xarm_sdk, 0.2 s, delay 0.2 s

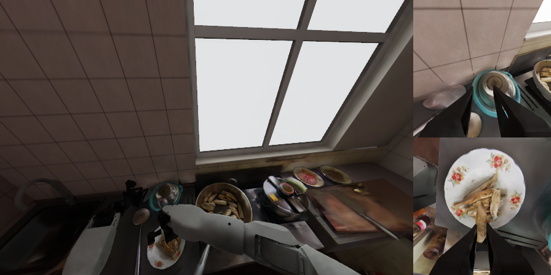R 409 244 107, -1 6 -100, 89 46 2, 17. L 580 433 251, 90 -24 -37, -26 -97 1, 39. Base. Camera 149 61 870, 86 0 -51, -1 -100 0
right.set_servo_cartesian([409.5, 244.5, 106.6, 178.8, -3.0, 117.5])
right.set_gripper_position(160)
left.set_servo_cartesian([580.4, 432.8, 251.1, 178.7, -68.1, -13.8])
left.set_gripper_position(369)
base.move(0.0, 0.0, 0.0)

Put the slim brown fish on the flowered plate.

right.set_servo_cartesian([406.3, 250.7, 100.8, 179.2, -3.1, 117.4])
right.set_gripper_position(127)
left.set_gripper_position(380)
base.move(0.0, 0.1, 0.0)
